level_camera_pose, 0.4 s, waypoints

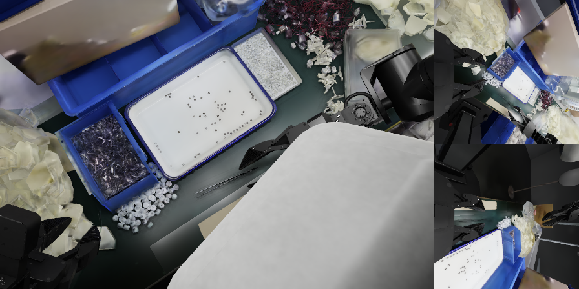R 64 822 117, -80 47 -37, -42 0 91, 35. L -224 671 11, 15 85 50, 96 0 -30, 39. Camera 895, 0 98 22, 100 0 0
R516706279420547463458500591035 L444668253515585550596500470039

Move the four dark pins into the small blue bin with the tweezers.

R519703279420547463458500591040 L444668253515585550596500471039
